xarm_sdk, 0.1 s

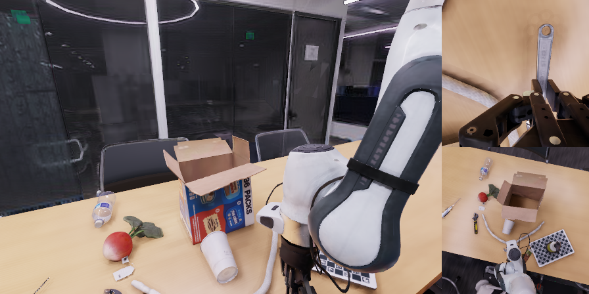R 331 162 52, -2 3 -100, -95 32 3, 14. Camera 70 440 512, 88 -38 -30, -40 -92 -2
arm.set_servo_cartesian([331.3, 162.4, 52.1, 178.4, 1.1, -108.4])
arm.set_gripper_position(135)

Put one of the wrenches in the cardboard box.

arm.set_servo_cartesian([337.0, 149.8, 136.1, 179.8, -0.1, -106.0])
arm.set_gripper_position(0)
